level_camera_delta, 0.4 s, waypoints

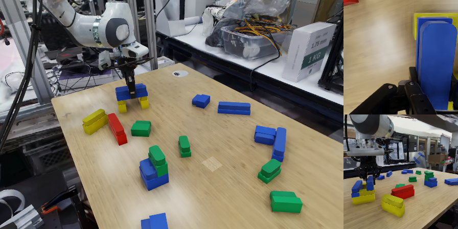R -185 437 819, 0 100 0, -26 0 97, 32. Camera 512, -3 56 83, 100 5 0

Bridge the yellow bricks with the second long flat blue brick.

R498501499500500501469
